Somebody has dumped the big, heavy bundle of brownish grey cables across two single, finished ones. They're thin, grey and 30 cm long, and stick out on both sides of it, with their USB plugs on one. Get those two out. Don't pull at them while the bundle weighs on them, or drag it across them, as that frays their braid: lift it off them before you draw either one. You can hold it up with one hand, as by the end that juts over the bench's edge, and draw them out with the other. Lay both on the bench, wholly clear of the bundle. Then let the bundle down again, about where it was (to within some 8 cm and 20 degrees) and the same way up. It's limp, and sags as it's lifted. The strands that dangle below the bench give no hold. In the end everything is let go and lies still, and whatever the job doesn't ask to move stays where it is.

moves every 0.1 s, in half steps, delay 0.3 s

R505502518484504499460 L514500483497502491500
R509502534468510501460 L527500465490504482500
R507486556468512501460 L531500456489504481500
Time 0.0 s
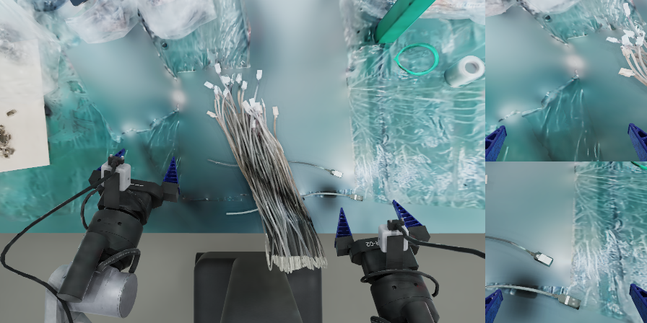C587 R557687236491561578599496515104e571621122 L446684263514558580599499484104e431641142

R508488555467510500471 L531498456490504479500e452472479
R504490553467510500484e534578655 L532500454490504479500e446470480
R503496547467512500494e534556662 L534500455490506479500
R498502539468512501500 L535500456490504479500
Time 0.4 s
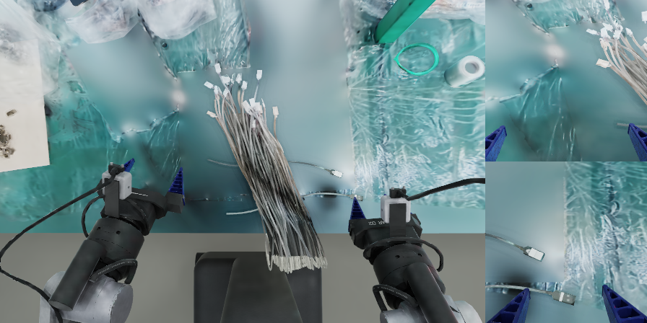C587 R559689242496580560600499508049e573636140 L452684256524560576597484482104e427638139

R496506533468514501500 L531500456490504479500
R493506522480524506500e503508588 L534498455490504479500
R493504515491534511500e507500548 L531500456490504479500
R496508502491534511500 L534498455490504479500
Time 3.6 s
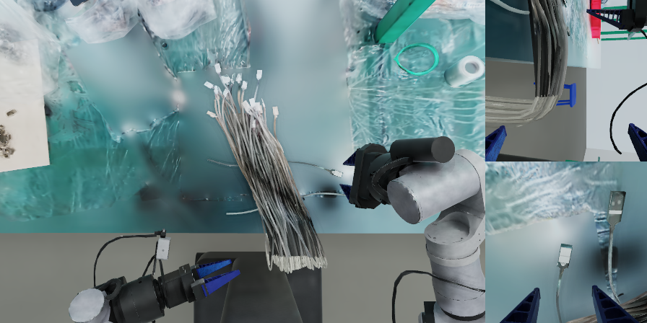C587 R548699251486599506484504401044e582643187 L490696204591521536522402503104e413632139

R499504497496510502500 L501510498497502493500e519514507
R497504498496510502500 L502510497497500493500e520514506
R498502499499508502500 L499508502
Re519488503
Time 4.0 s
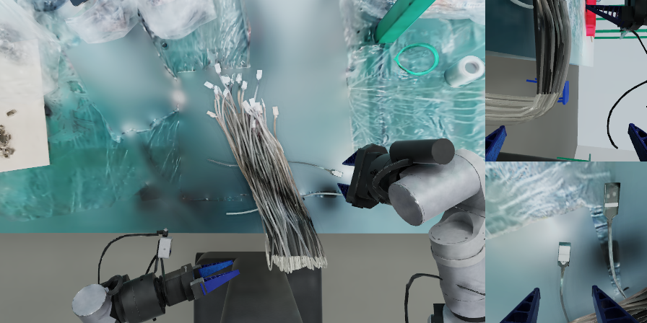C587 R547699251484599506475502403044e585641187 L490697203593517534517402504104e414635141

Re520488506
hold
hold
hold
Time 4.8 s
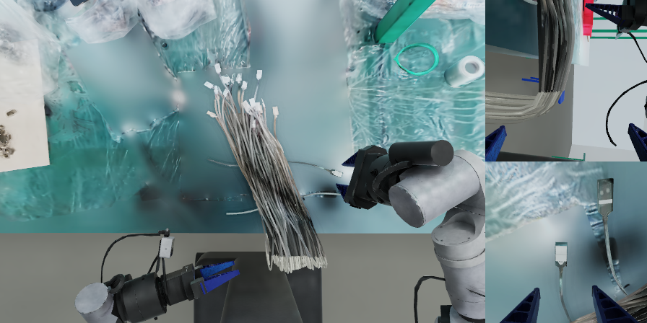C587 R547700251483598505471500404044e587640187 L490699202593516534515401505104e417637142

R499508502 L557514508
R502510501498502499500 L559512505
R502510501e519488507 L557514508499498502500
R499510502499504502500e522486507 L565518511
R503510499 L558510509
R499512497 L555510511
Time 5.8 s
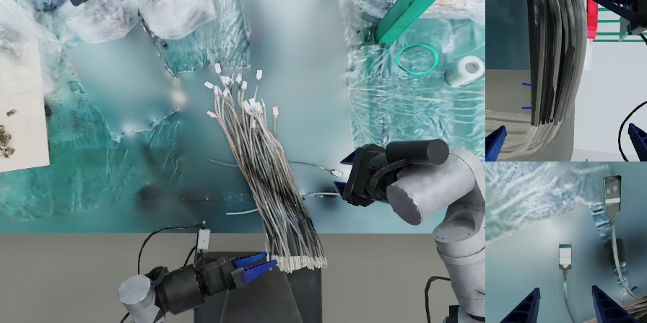C587 R547703252483598506469500405044e590638189 L513704207592516535515401505104e429643146

R500508500500502500500 L530504509
R500506500 L523504505
R501506498 L515504503
R501508498 L513502501e491504513
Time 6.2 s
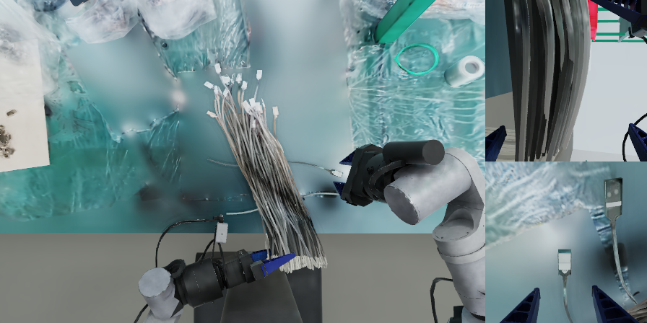C587 R546704252483598506468500405044e591638189 L520705210592516535515401505104e433645148

R501508498497502501500e508494503 L512504503e489504514
R499506497e509494504 L511504498
R503504499 L510504499
R501506498 L511502502
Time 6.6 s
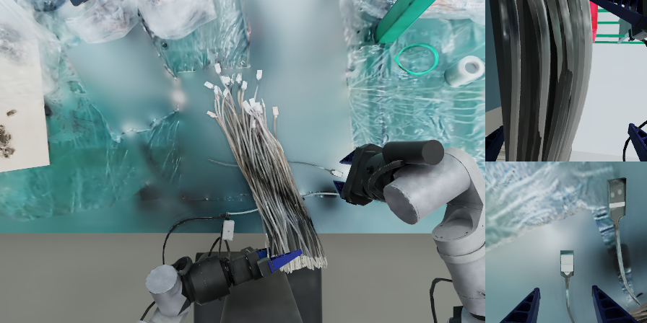C587 R546705253483598506468500405044e591638189 L523705211592516536515401506104e434646150

R500506500500502500500 L512502503
R500506500 L511502502
R501504498 L507502500
R500504496 Le491502506
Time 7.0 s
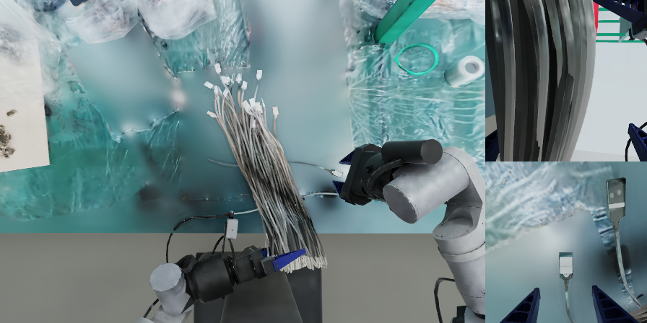C587 R546705253483598506467500406044e592637190 L525705212592516535515401506104e434646152

R500504496 Le491500506
L499502494
L499502497
hold
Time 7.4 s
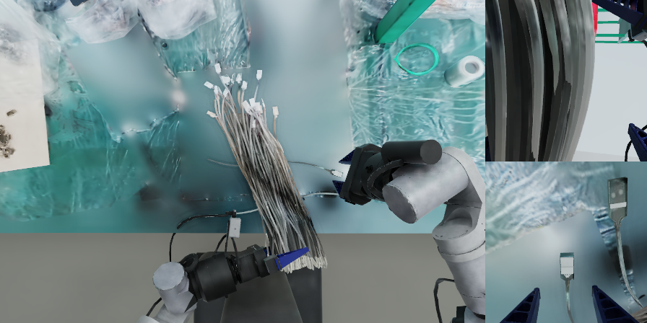C587 R546706253483598506467500406044e592637189 L526705213592516536515401506104e434647153

hold
L499502497500500500460
L499502497500500500460
L498500499500500500460
L500498500500500500460
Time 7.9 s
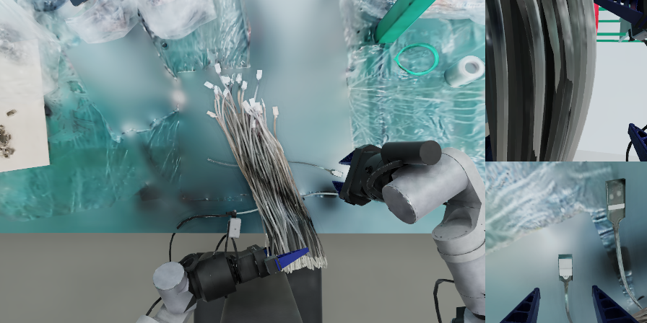C587 R546706252483598506467500406044e592637189 L526705212592516535515401506097e433647153

L502498501501500498460
L502496501501500498460
L501498503500500500470
L501498503500500500473
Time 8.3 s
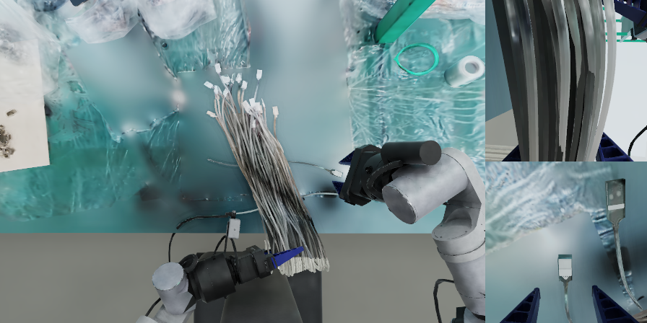C587 R546706252483598506467500406044e592637189 L526706212592517535515401506037e433647153

L502498501500500500473
L500498500500500500473
L499478502496500495490
L499458502491500492490
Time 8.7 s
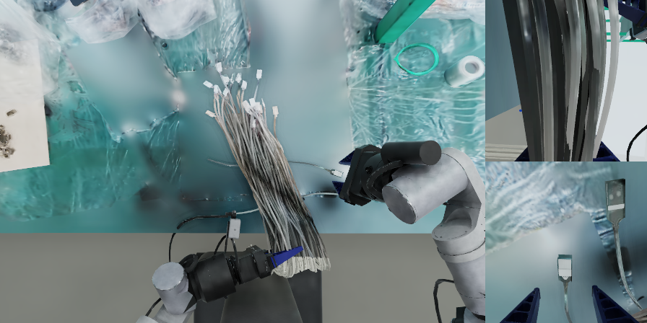C587 R546706252483598506467500406044e591637189 L526706212592516535515401506028e433646153

L499440502490500489490
L501430503490500486490
L497422508488498485490
L498416511488498485490
L496418514488500485490
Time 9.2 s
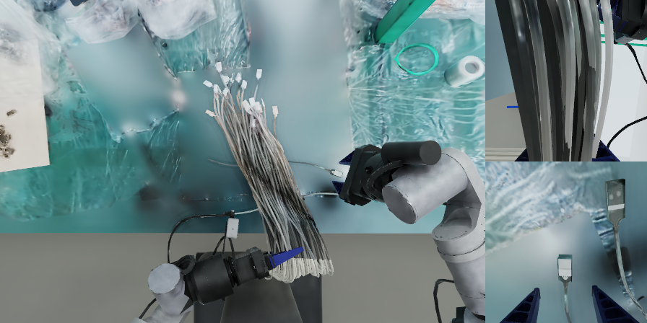C587 R546706252483598506467500406044e591637189 L526697213593513535509401513027e429645151

L497422515488500485490
L497432515491500487490
L499436513493500488490
L500462507495500492490
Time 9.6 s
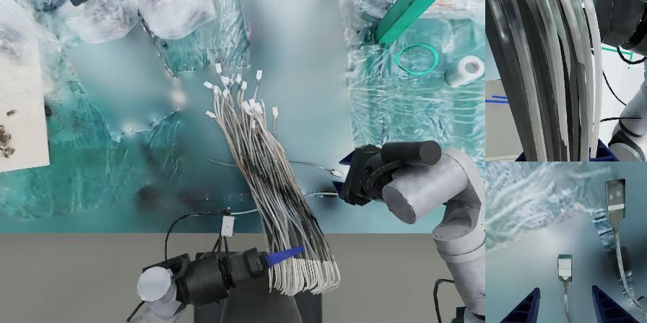C587 R546706252483598506467500406044e591637189 L524682216593508535500403523027e422643150

L503482499
L504492498
L504492498
L504494498
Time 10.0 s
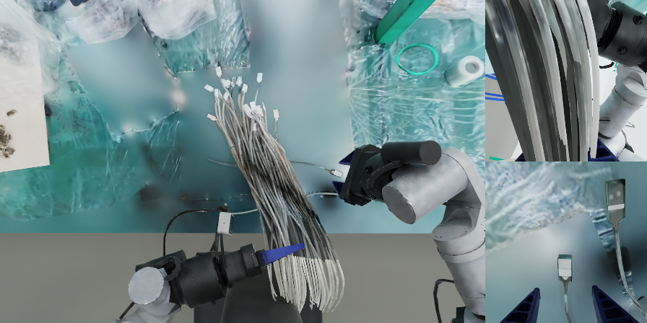C587 R546706252483598506467500406044e591637189 L523674218593504536494404528027e418641151

L504494498
L502494497
L502494497
hold
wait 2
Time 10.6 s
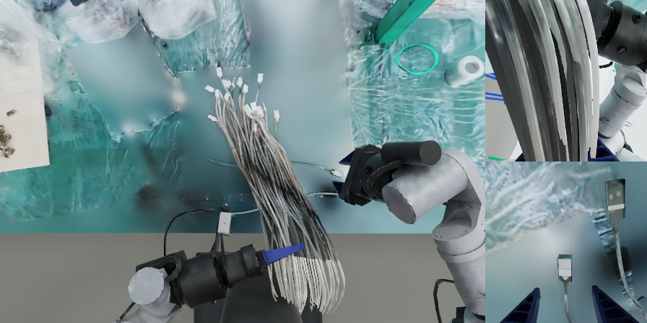C587 R546706252483598506467500406044e591637189 L523673218593504536493404528027e418641151

hold
R502504501500502500500
R503508499
R504510498501504498500
R503506499
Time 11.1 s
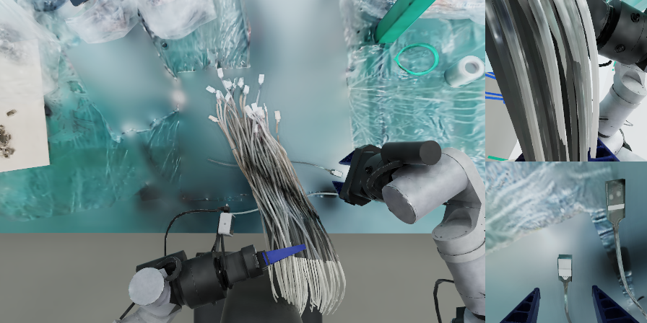C587 R546706252483598506466500406044e591637189 L524673218593504535493404528027e418641151

R498506499
R499508502
R500510500
R501508498
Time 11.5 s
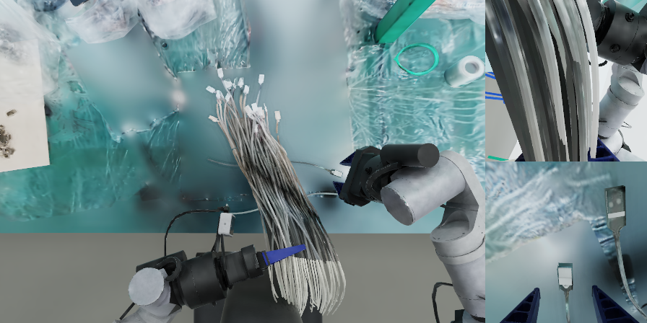C587 R547708252484599506464500407044e591637188 L524673218594504535493404528027e418641151

R500506500
R500506500
R500506500
R500508500
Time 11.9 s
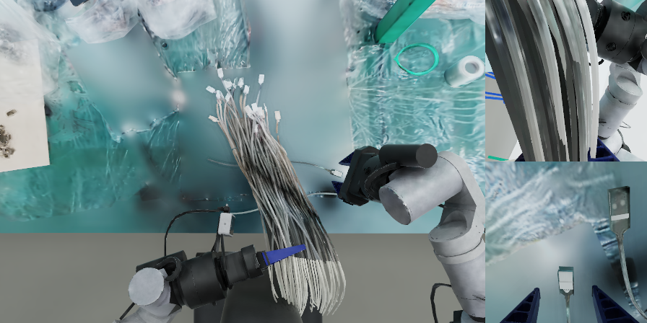C587 R547709252484598507464500407044e591638188 L524673218594504535493404528027e418641151

R500508500
R500508500
R500508500
R500500500
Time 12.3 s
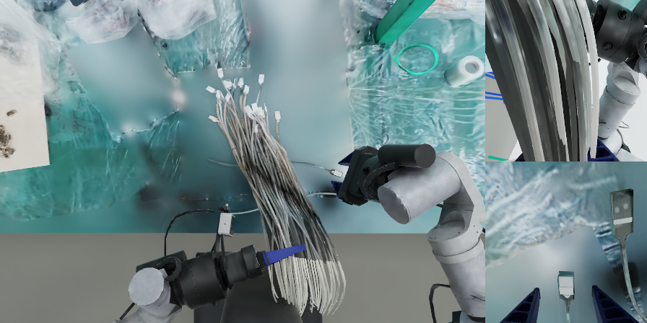C587 R547711252484598507464500407044e591638188 L524673218594504535493404528027e418641151

R500500500
R500498500
R501496498
hold
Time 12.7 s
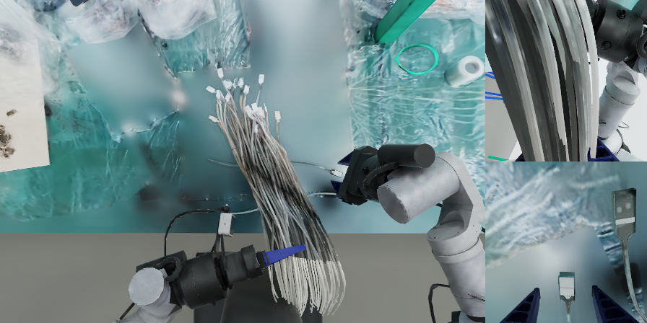C587 R547711253484598507464501407044e590638188 L524673218594504535493404528027e418641151

hold
hold
hold
R502498501500500500460
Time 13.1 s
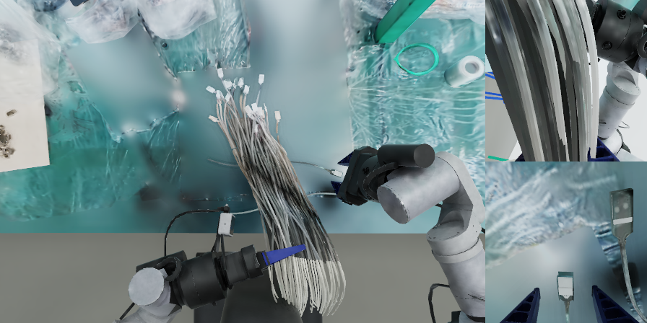C587 R547711252484598507464500407044e590638188 L524673218594504535493404528027e418641151

R500500500500500500460
R499500502500500500470
R501500503500500500489
R501500503500500500489
R500500500500500500489
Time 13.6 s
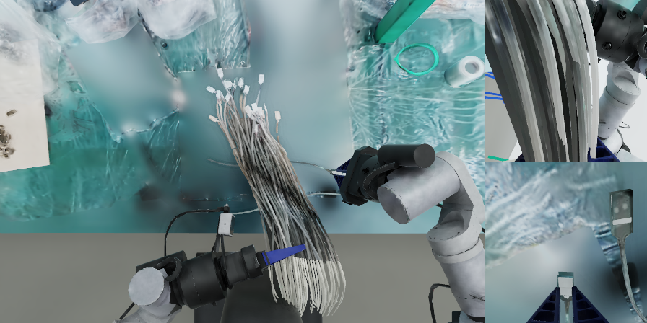C587 R547711252484598506464500407011e591638188 L524673218594504535493404528027e418641151

R519486500
R538474500
R561480501
R568492501
R559498500
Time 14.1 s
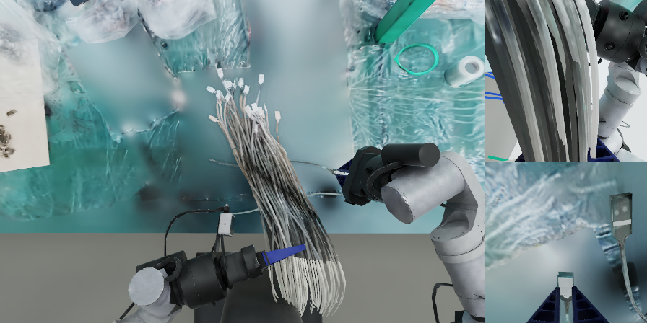C587 R551708253484598506464500407011e593637187 L524673218594504535493404528027e418641151

R559500500
R567502500
R573502502
R570502502
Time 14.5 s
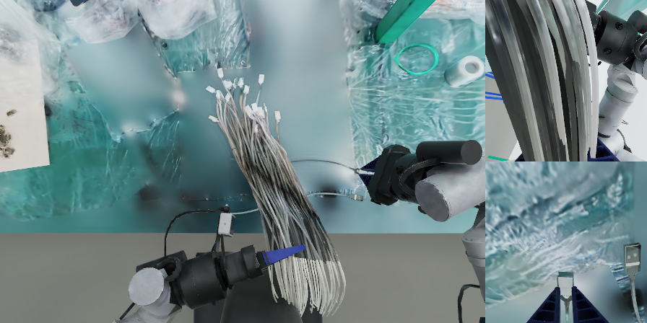C587 R562707253483598507465500406011e598633185 L524673218594504535493404528027e418641151

R573502502
R571502500
R571502500e510490495
R573502502e508492498
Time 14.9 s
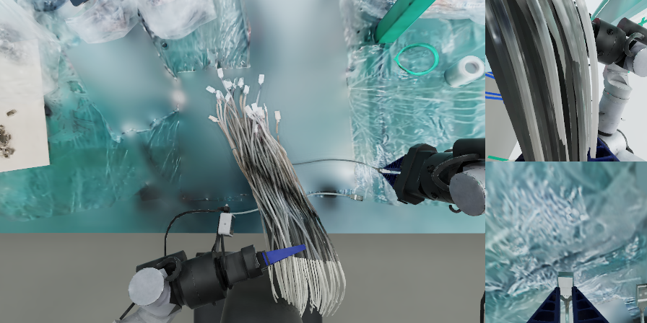C587 R575707253484598507465501406011e602630184 L524673218594504535493404528027e418641151

R569502499
R569502499
R572500503
R569500504
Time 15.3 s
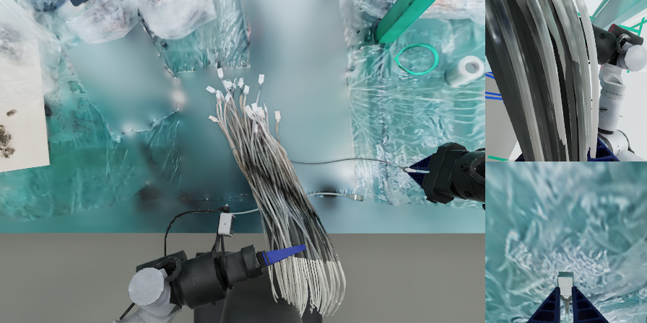C587 R589707253484598506465500406011e605627184 L524673218594504535493404528027e418641151

R538500503
R529502502
R532504502
R538506503
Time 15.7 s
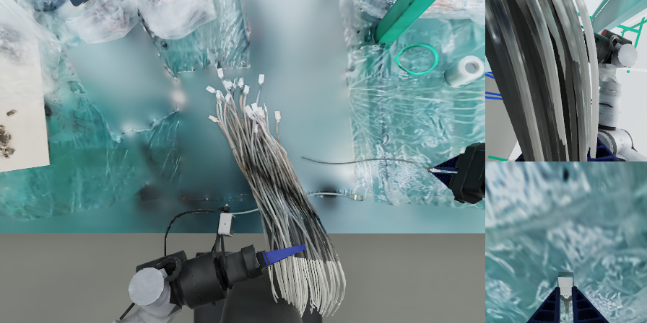C587 R603707253484599506465500407011e607624186 L524673218594504535493404528027e418641151

R528506504
R522504502
R515500503
R512502503
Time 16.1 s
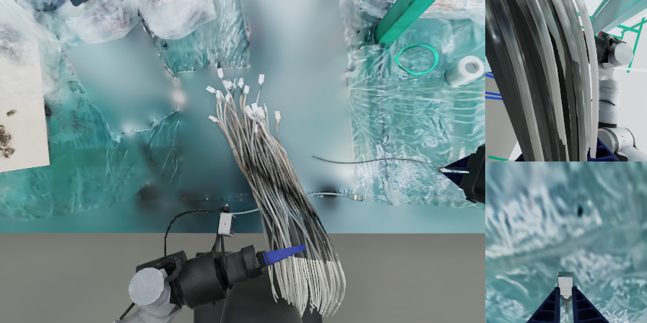C587 R608708254484598506465500406012e607623187 L524673218594504535493404528027e418641151

R511506502
R509508501
R506506502
R506508502
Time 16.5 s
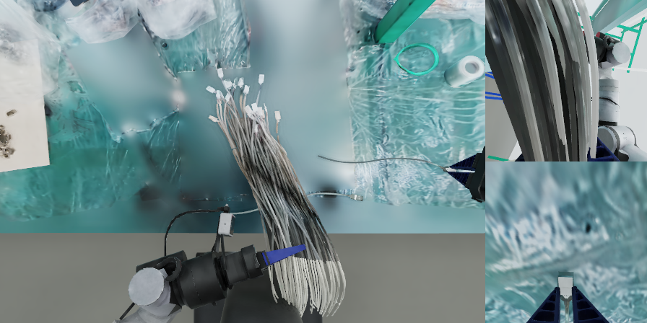C587 R611709254484599506465500406012e607622189 L524673218594504535493404528027e418641151

R507508500
R503506499
hold
hold
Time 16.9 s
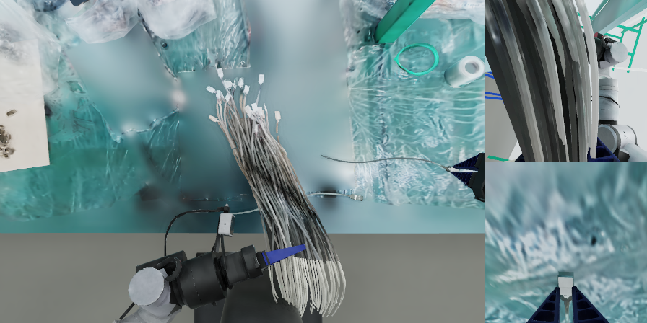C587 R613710254484599507465500407012e607622190 L524673218594504535493404528027e418641151

hold
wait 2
R500500500500500500532
R500500500500500500532
R500500500500500500525
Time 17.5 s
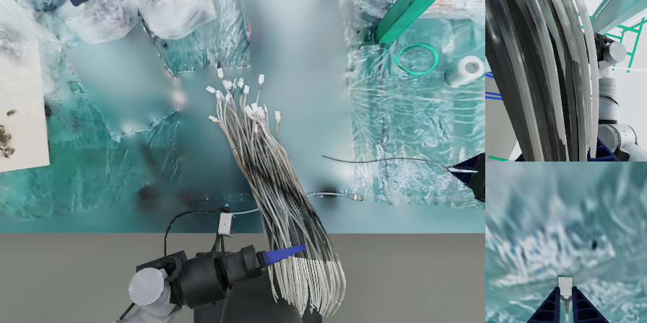C587 R613710254484599507464500407012e607622190 L524673218594504535493404528027e418641151

R500500500500500500507
hold
hold
hold
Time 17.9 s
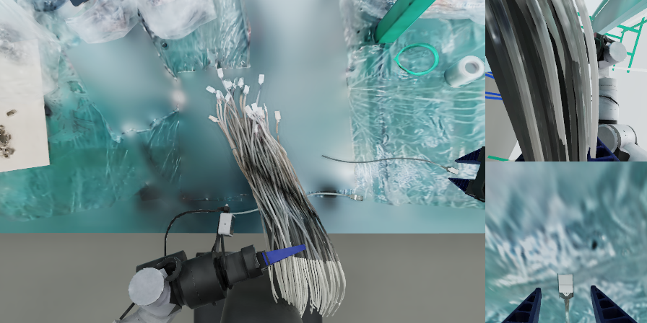C587 R613710254484598507464500407042e607622190 L524673218594504535493404528027e418641151

R489474498
R477446495
R460456488501496498500
R441480481501494498500
R440494478500492500500
R439498480500492500500
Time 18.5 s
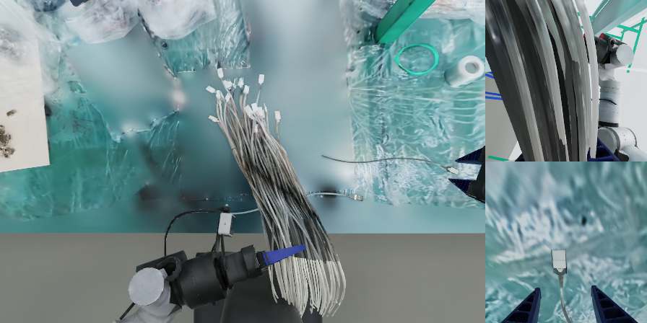C587 R609704253484598507464500407042e609621187 L524673218594503535493404528027e418641151

R435504480500494500500
R430506476499492502500
R431506477500492500500
R431506477498492499500
